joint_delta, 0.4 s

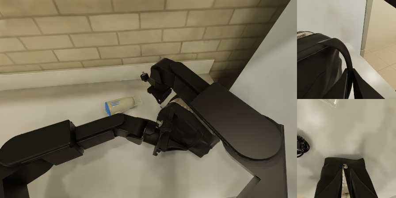R joints -111 18 121 -49 -120 20 89, 703 -166 100, -5 -4 -100, 70 -71 -1, 13. L joints 89 -6 -91 76 88 -40 -7, 487 -217 129, -33 -93 -16, -94 34 0, 9. Torso joints 140. Base. Camera 340 -91 569, 63 -4 -78, -5 -100 0

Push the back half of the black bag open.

R445535494437494479477501 L490472500550483523507491 B500500501
